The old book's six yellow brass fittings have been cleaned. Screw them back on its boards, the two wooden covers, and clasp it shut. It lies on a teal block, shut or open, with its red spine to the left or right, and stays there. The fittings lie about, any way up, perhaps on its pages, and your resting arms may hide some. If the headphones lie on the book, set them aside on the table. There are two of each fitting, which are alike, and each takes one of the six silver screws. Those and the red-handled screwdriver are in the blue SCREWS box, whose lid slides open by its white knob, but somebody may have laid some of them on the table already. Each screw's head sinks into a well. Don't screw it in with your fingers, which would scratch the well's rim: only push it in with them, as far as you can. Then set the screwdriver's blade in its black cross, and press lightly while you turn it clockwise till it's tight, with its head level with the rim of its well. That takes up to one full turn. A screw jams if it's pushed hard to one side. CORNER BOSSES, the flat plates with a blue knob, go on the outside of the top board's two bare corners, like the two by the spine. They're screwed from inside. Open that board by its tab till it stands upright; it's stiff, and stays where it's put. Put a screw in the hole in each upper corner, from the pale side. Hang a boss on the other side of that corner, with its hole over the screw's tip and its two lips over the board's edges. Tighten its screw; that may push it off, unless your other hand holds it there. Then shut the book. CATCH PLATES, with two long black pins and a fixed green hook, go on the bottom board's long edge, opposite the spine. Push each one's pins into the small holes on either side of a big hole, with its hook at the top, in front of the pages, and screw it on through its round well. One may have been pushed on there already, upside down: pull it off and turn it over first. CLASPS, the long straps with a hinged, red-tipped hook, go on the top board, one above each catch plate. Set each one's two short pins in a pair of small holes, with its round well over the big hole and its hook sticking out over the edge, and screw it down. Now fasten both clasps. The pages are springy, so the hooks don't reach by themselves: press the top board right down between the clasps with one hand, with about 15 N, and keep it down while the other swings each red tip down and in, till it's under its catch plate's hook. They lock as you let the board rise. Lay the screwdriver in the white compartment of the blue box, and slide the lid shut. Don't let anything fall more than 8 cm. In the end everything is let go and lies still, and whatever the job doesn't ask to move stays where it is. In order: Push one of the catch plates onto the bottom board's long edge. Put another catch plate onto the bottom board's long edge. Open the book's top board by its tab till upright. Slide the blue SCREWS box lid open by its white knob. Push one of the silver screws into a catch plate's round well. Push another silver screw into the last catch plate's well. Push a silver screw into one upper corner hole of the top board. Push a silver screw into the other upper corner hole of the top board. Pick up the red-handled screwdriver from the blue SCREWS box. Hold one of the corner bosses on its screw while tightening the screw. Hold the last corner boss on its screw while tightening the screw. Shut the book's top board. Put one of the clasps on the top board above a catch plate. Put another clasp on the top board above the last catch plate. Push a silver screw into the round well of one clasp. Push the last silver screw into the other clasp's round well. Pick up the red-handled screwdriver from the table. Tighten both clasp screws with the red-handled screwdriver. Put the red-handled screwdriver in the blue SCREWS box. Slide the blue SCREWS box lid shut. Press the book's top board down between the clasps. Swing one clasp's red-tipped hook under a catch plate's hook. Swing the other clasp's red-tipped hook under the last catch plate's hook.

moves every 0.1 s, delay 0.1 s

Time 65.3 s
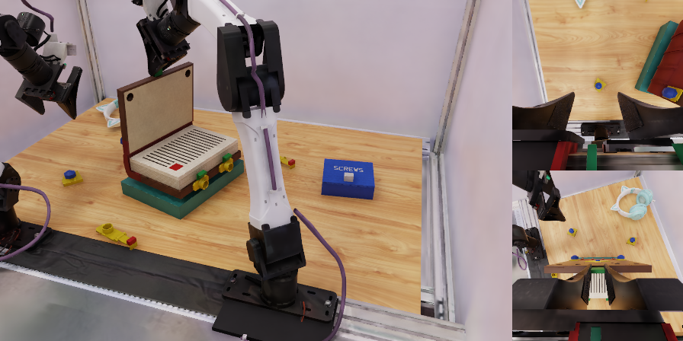C531 R440583502433558546556499583026 L381612504518582555595500468089

R480495512505498505490
R480494513505498505490
R482495512505498505490
R483495511505498505490
R485495510505498504490
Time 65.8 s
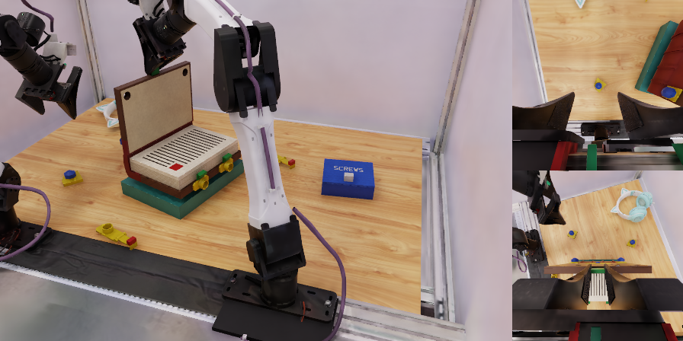C531 R438583503433558547556499583026 L381612504518582555595500468089

R486495509504498504490
R486495509504498504490
R487495508504498504490
R488495508504498504490
R488495507504498504490
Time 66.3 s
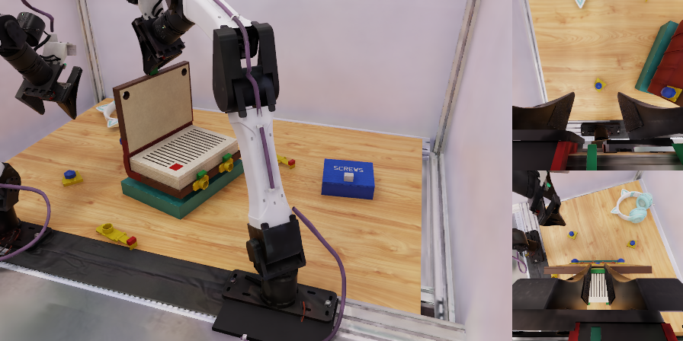C531 R438583504433558547556499583026 L381612504518582555595500468089

R488495507504498504490
R489495507504498504490
R489495507504498504490
R496498504502500502490
R503500502500501500490
R502500502500501500519
R502500502500501500519
R502500502500501500518
R503500500
R503499499
R503498499
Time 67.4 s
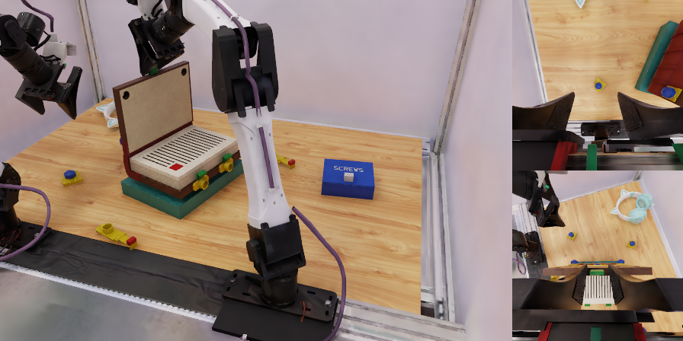C531 R437583505433557547557499582044 L381612504518582555595500468089

R503499499
R506489494500499500500
R510480490500498501500
R513475487
R514475485
R527491484497502499500
R539504484497506499500
R549516484496510498500
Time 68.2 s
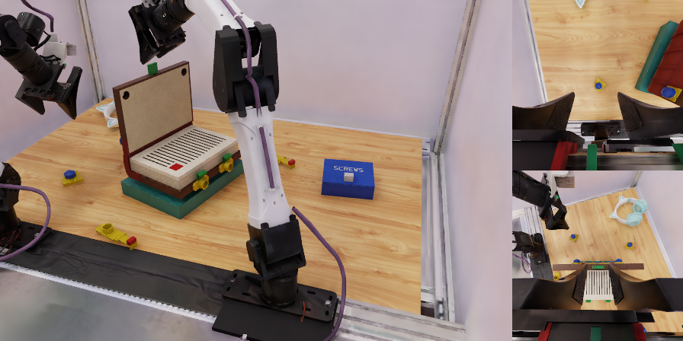C531 R441578501434558548558500581044 L381612504518582555595500468089

R539507488499509500500
R536498493503509501500
R537499494504510501500
R543508491502512500500
R549510490501514500500
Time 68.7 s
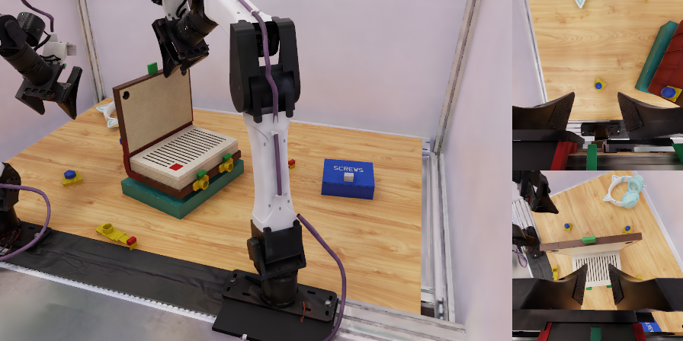C531 R456584496440560553567501574044 L381612504518582555595500468089

R548508491502514501500
R546509491502513501500
R546511491502513501500
R546513491501514500500
R546514491501514500500
